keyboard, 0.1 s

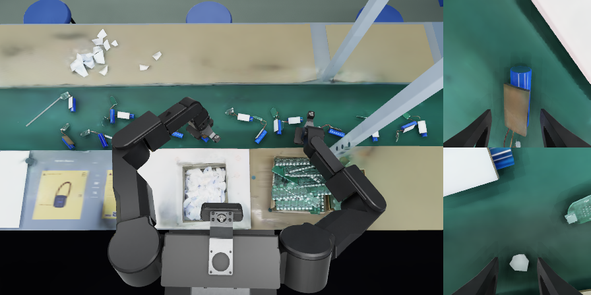R 351 1156 398, 3 98 21, 98 1 -18, 37. L -90 1137 423, 1 100 1, -66 1 -75, 47. Camera 1164, 0 95 30, 100 0 0

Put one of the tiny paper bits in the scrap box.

R> f1 L> a1 f5 s2
